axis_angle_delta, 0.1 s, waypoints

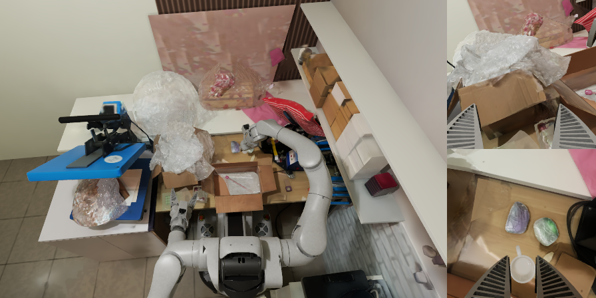R 661 -70 155, 34 12 -93, 33 -94 0, 39. L 363 270 194, 93 2 -37, -9 -96 -28, 118. Camera -152 34 1359, 56 2 -83, -1 -100 -3

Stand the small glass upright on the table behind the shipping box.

right position: 0.9 0.1 -3.5; rotation: -0.10 0.85 -0.51 0.7; gripper: 3.3
